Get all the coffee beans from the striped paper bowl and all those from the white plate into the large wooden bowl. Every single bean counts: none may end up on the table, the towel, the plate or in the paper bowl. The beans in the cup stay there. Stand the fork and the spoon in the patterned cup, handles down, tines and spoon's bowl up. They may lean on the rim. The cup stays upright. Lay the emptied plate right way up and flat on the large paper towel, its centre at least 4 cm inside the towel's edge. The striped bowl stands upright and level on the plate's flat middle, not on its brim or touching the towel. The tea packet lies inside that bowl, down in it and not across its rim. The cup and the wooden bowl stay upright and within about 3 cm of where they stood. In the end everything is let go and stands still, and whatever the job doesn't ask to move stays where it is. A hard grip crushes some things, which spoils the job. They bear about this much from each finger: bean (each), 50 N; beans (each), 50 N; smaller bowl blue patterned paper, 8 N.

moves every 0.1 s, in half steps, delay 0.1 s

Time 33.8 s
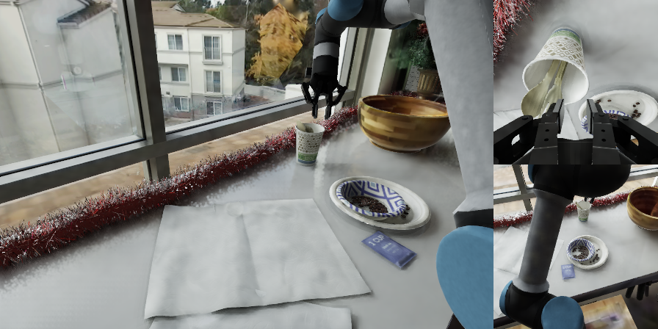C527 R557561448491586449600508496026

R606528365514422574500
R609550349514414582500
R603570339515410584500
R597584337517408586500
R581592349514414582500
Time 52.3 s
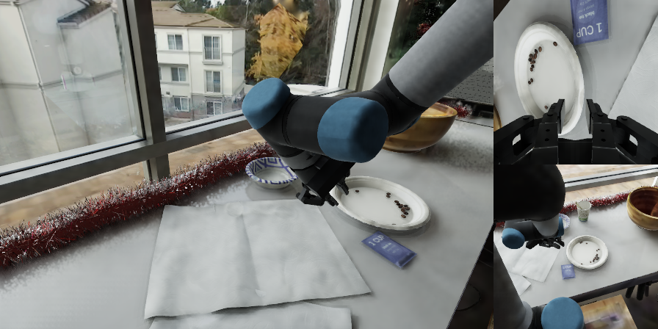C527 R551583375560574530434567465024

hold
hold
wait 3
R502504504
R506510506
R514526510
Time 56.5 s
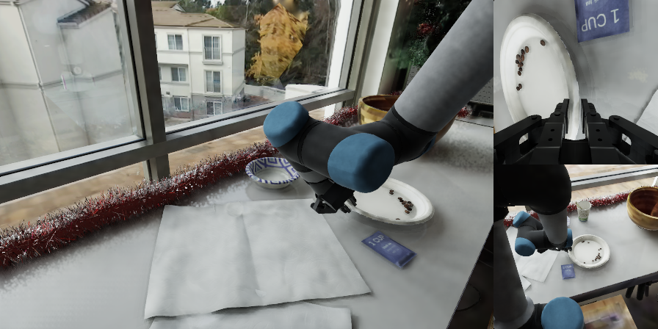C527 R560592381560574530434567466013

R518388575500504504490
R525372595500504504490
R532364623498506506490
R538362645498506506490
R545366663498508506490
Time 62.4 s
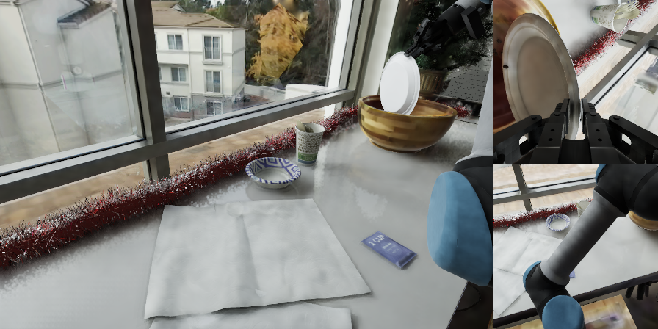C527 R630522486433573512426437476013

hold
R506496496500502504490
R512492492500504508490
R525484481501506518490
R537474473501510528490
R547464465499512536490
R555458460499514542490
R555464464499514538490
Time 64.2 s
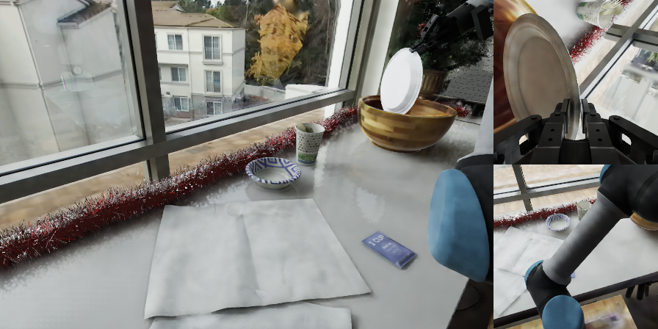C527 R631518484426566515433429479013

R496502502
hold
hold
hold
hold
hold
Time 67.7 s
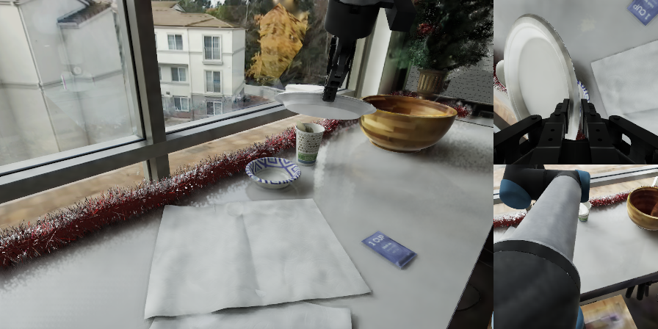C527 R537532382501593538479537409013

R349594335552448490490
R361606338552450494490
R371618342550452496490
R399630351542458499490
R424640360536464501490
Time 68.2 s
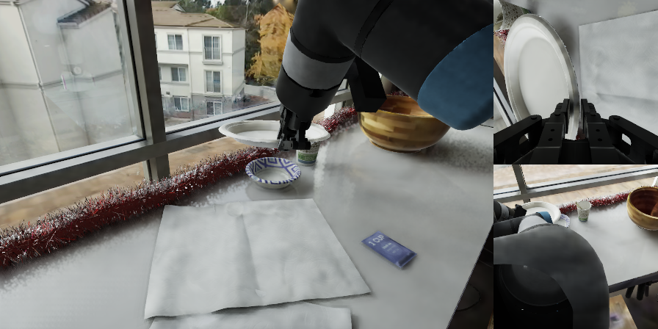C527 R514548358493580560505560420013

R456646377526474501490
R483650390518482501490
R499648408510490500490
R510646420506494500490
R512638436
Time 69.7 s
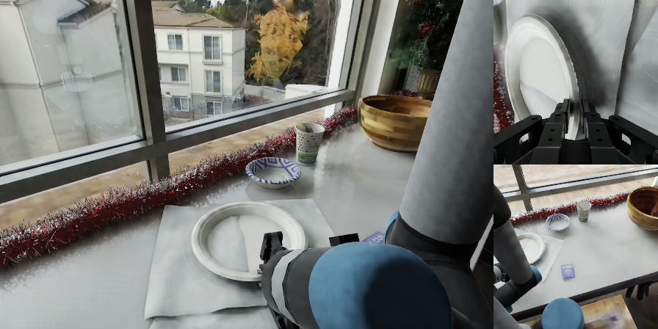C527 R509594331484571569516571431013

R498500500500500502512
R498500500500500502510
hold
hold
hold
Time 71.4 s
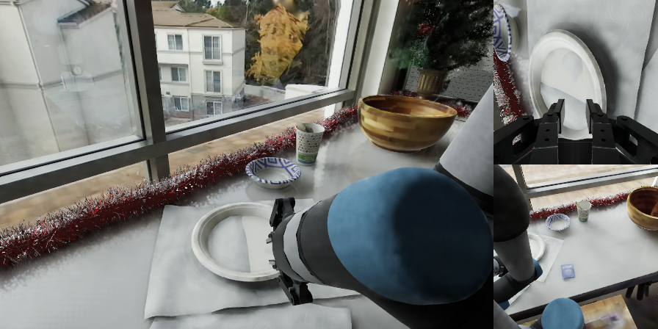C527 R512580335486572568513570430024

R526462709494522498500
R527476719492522498500
R527494723492524498500
R527508725492524498500
R526526707494522498500
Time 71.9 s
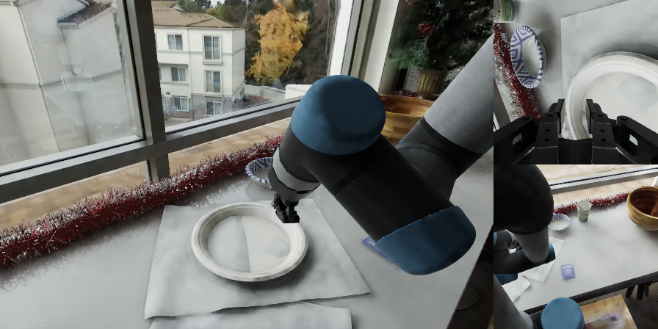C527 R516575365495574567506567426024

R524538689494520498500
R519542650494516498500
R513540614496512498500
R510530574498508500500
R505518544
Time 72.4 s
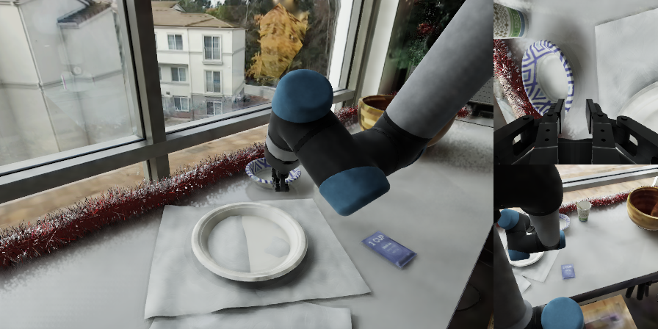C527 R519580391502577564499564423024

R503510524
R500504514
R500500508
R500500504
hold
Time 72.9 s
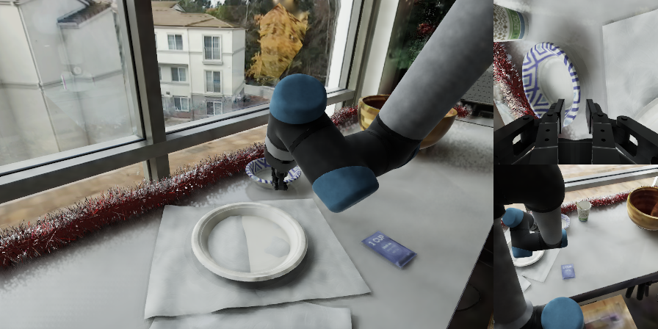C527 R519582395502577564497564423024

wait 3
R500504504
R500510508
R501524518
R501536526
R501548534
R501556542
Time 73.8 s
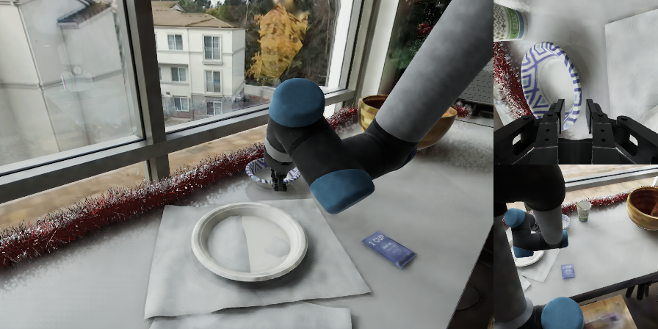C527 R519584397503577564497564423024

R501558544500500498493
R501556542500500498493
R501546536500500500493
R501538530
R501528522
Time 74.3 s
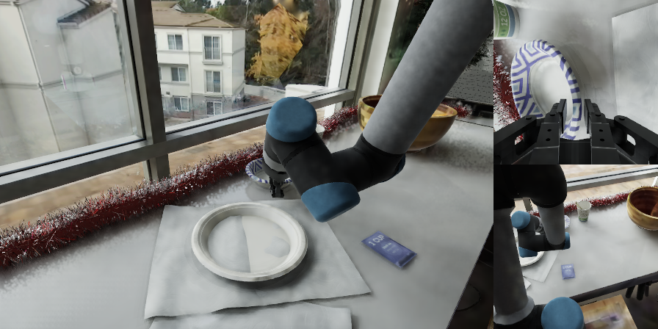C527 R519592403503577564498564423019

R500520516
R500512510
R500508504
R500504502
hold
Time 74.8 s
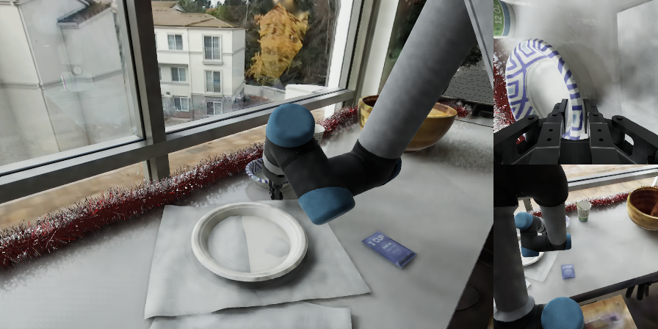C527 R519595406503577564498564423017

hold
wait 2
R500500500500500500493
R500500500500500500493
R500500500500500500493
hold
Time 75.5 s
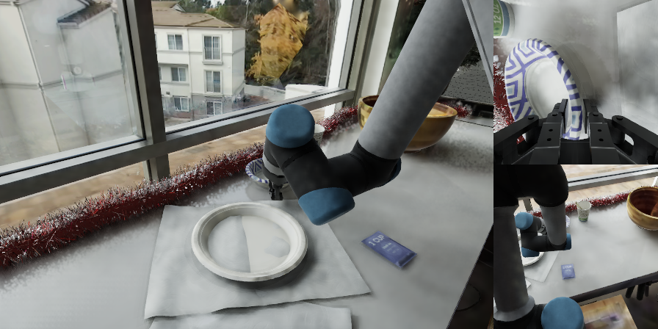C527 R519595406503577564497564423015

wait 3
R500494500
R500488500
R500468492
R498446484500498500500
R491424454500494500500
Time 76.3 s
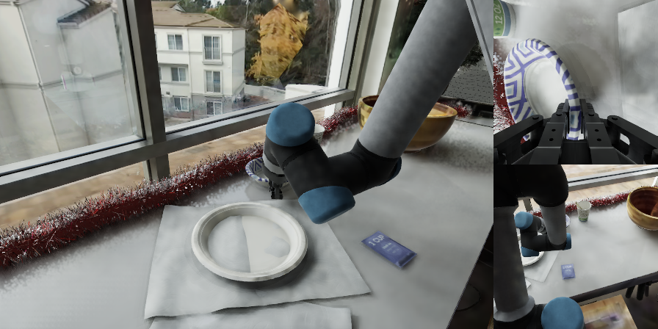C527 R519594406503577564498564423010

R484410426500490500500
R474410383500486500500
R467414347500482500500
R460432313500478500500
R458448293498476502500
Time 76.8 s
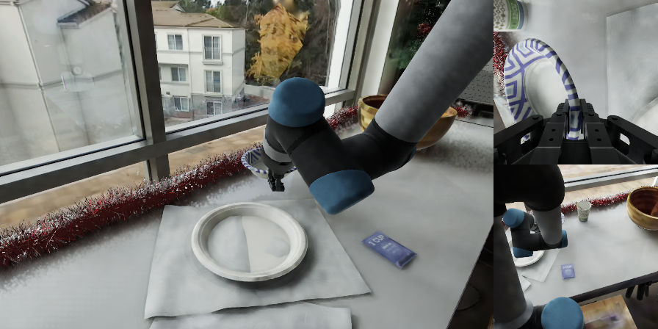C527 R516582393499577564502564423010

R455472281498474502500
R455490277500474502500
R460510293500476502500
R464524309500478500500
R471530351500482500500
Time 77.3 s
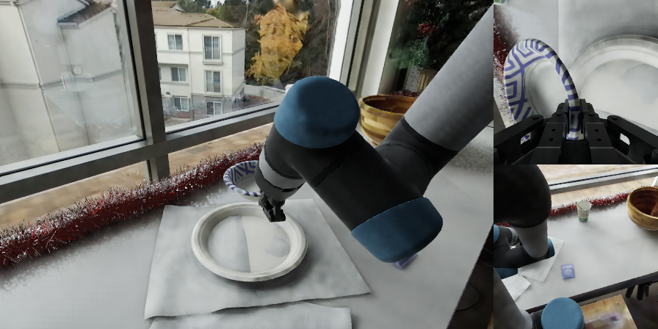C527 R509579362490577563511564424010

R478532385500486500500
R488526426500490500500
R495518456
R499510476
R502504488
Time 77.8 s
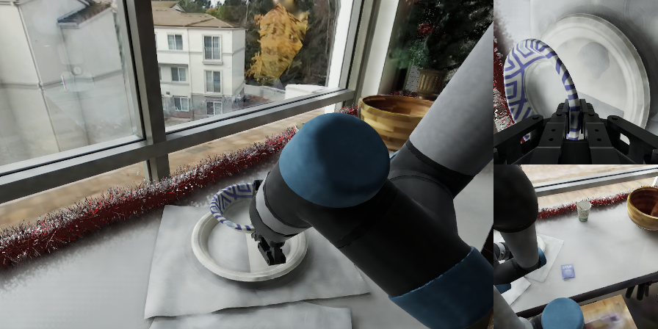C527 R506583345485577562517564425010

R502502494
R502500496
hold
hold
hold
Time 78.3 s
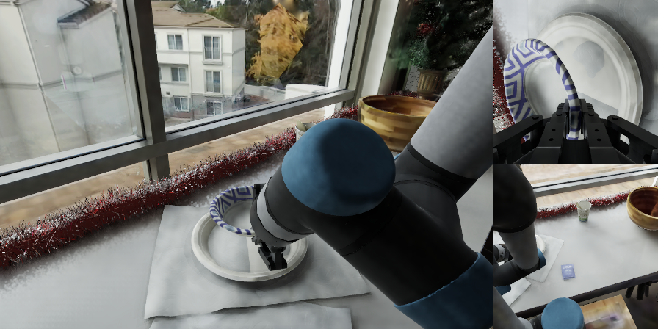C527 R506583344485577562517564425010

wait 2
R500508502
R500514502
R500530502
R500544502
R500554500
R500558500
R500548500
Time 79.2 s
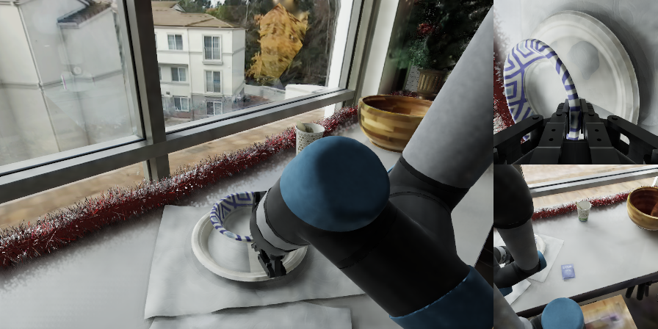C527 R506588344485577562517564425010

R500536500
R500524500
R500514500
R500508500500500502506
R500504500500500502506
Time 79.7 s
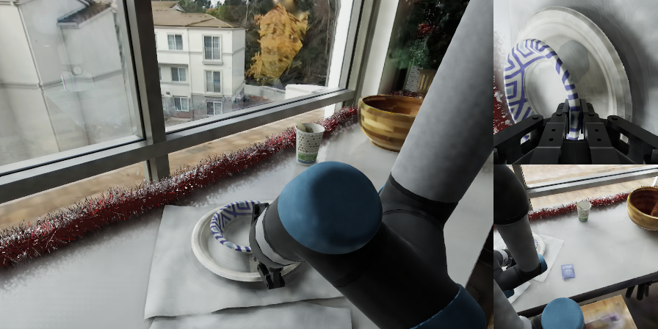C527 R506593344485577562517564425010

R500504500500500502506
R500502500500500500506
hold
hold
hold
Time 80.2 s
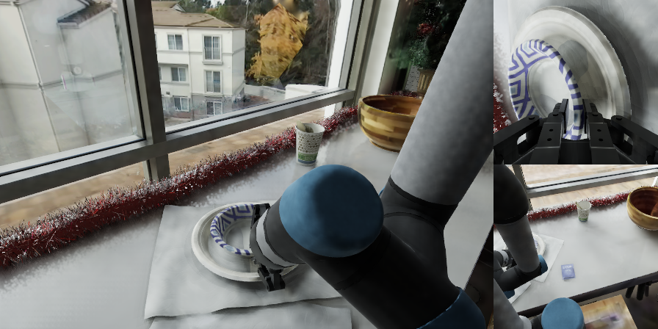C527 R506593344485577562517564425016

hold
R500494496
R502486490
R507468480
R511452468500502502500
R535432465492512502500
R557418464486522500500
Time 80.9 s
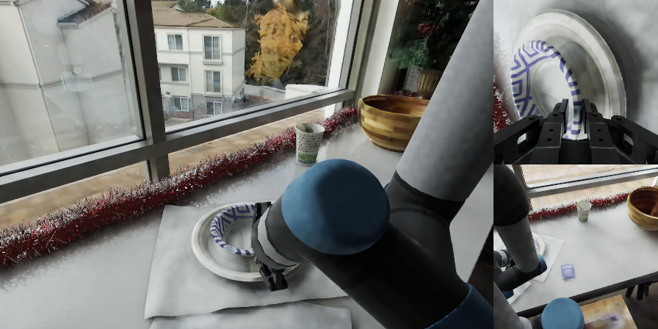C527 R507590342485577562517563424016

R597418481472542501540
R632422494462560501540
R666440513450578500540
R689456524440592500540
R703476532434602500540
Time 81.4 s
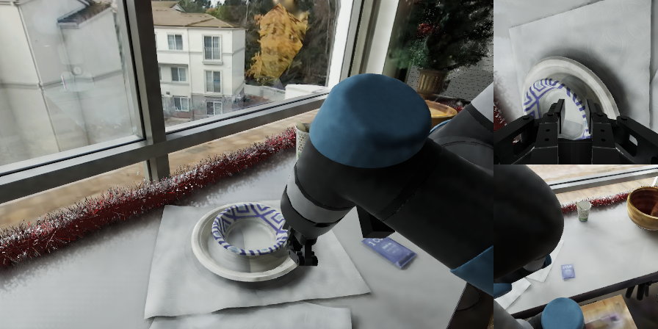C527 R522579341499586551498551414031

R709490536432608500540
R707508540430610500526
R705522542430610502522
R683536538434604502519
R665546535440596502508
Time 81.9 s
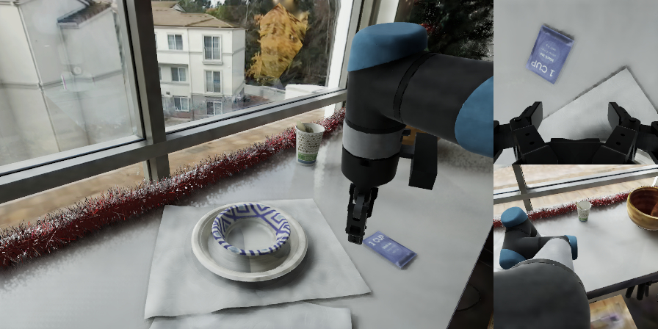C527 R553579347518598512449520416075

R625546526452578501500
R593544519462560501500
R558532512476540501500
R534520509486524500500
R518510505492514500500
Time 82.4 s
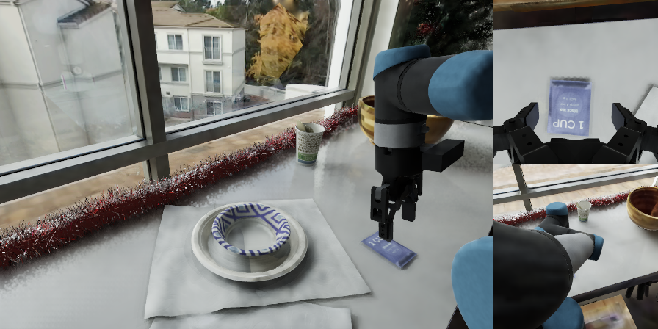C527 R571586351516597481421501439079

R508504504496506502500
R504502502
hold
hold
hold
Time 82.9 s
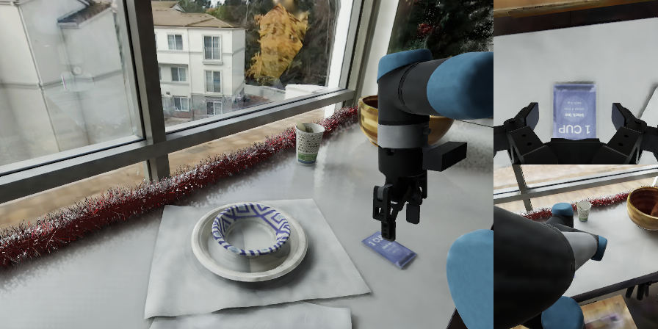C527 R573587351515596478418499442079

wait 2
R498508500
R498518502
R500536502
R500552502
R500560502
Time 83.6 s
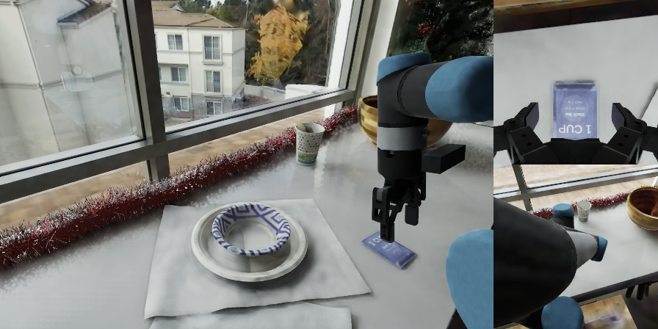C527 R573589352514596478418499442079

R500562500
R500550500
R500538498
R500524498
R500514498
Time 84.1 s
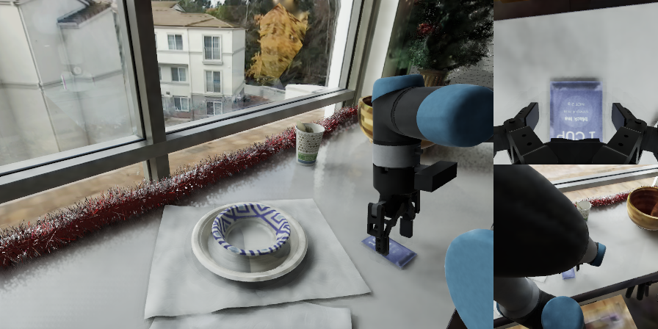C527 R573596352514596478418499442079

R500508498
R500506498
hold
hold
hold
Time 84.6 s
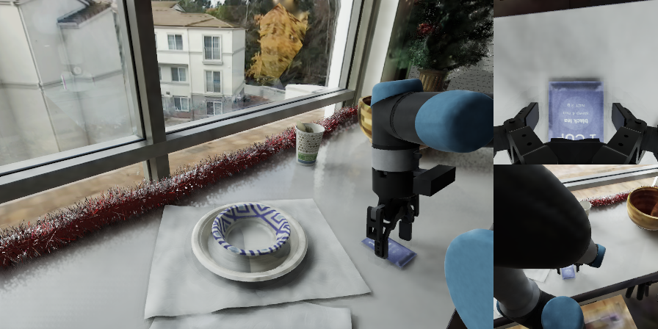C527 R573598352514596478418499442079

hold
hold
hold
R500498500502500498460
R500498500502500498460
R500498500502500500460
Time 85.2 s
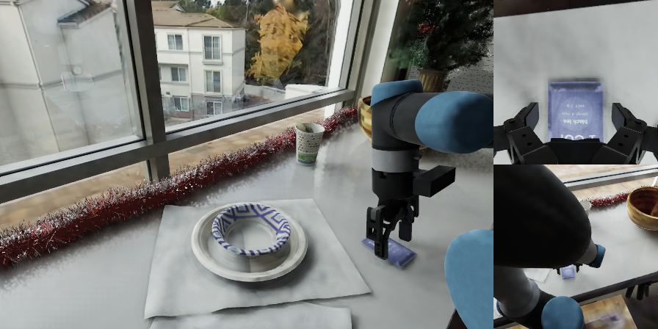C527 R573598352515596478418499442079

hold
R500498500500500500460
R500500500500500500460
R490488502500500500460
R482474503500500500460
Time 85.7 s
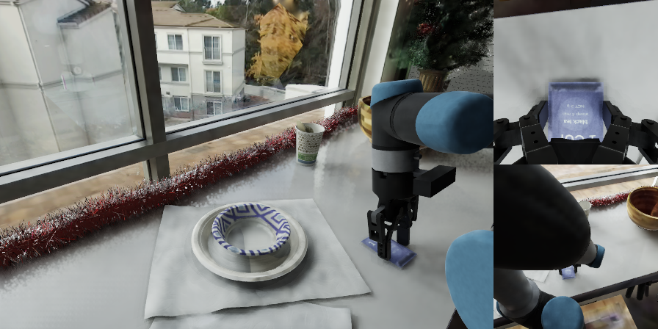C527 R573598352515597479418500442059

R448450504
R418430504
R370418508
R332410509
R298418510
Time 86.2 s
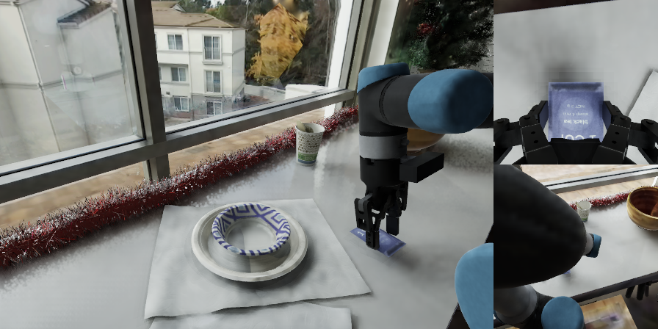C527 R564590352515596479418500442058

R276428509
R262446507
R254462507
R268480505
R282494505
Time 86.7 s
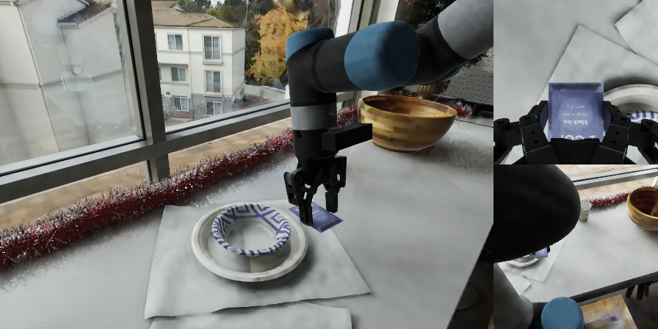C527 R531580355515597479418500442058

R326506503
R364514502
R410514501
R446510500
R470508499
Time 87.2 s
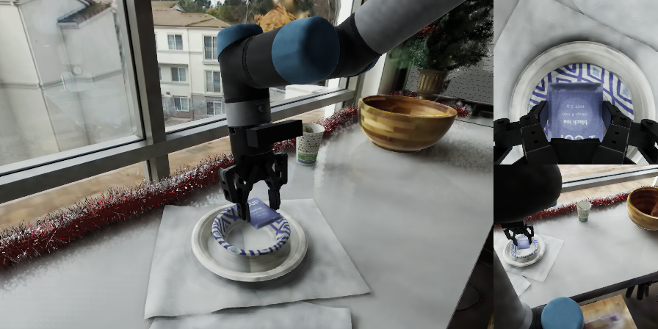C527 R507580355515597479418500442058

R486504500
R492504500
R496502500
hold
hold
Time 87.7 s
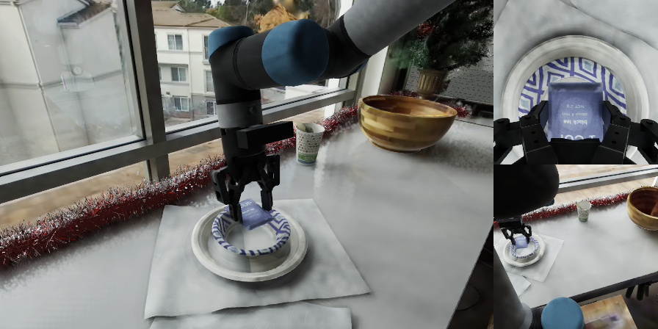C527 R504581355515597479418500442058

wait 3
R502508502
R504518502
R504538504
R506554504
R506566504
